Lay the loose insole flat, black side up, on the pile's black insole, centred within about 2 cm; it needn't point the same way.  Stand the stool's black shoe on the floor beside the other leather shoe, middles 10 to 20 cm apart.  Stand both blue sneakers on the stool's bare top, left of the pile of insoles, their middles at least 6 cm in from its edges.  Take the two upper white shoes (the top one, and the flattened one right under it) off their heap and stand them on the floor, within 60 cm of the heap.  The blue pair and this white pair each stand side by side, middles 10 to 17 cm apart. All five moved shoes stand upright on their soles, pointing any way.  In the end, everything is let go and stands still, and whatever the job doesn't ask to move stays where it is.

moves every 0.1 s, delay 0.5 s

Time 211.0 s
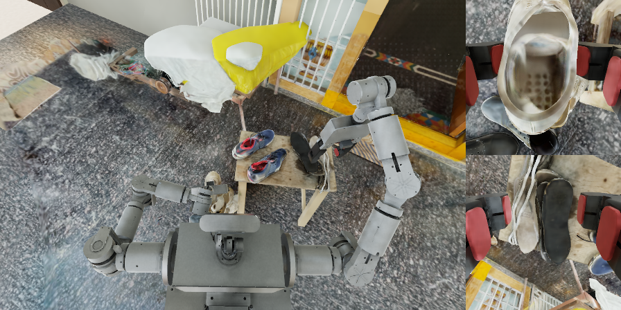C558 R610732394497599511402500480106e620650322 L478842406501590544600496506064e409741363

L428535532510498504490e465519484
L432537519508501504490e466516482
L436537507506503505490e468514481
L442537497503504506490e472513481
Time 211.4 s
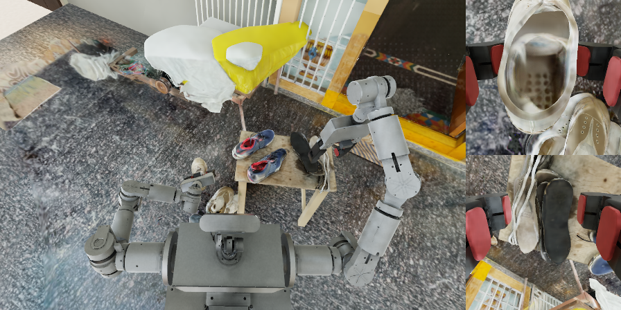C558 R610732394497599511402500480106e620650322 L455854434495580560597490521064e395749360

L452535489501505506490e476510483
L460531486499505504490e480507485
L471524486499504503490e484504489
L483514490499502502490e492503493
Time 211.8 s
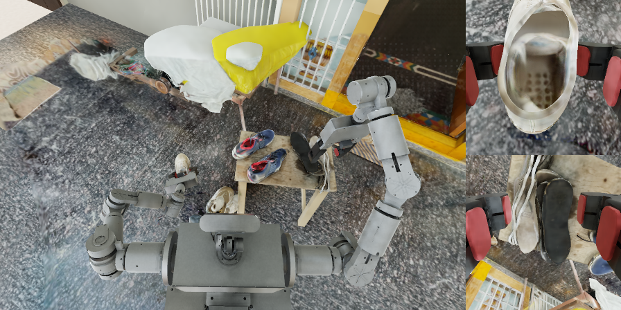C558 R610732394497599511402500480106e620650322 L426870446489571570597493522064e381756354

L494504497e497501498
hold
hold
hold
